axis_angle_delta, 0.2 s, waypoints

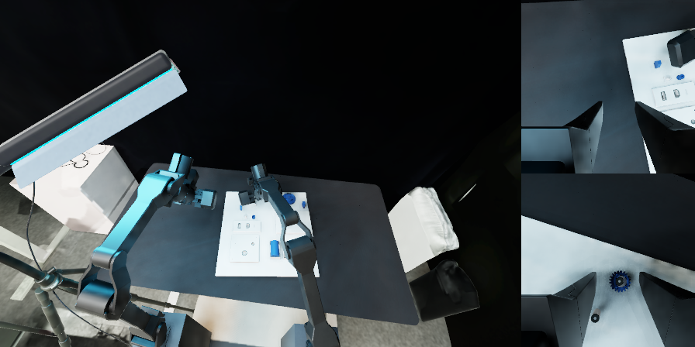R 547 -20 30, 46 19 -87, 39 -92 0, 42. L 386 189 212, 46 -6 -89, -11 -99 1, 32. Camera -44 -67 861, 66 4 -75, 7 -100 1

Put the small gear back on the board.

right position: 0.0 0.0 0.0; gripper: 0.0
left position: 0.0 0.0 0.0; gripper: 3.2
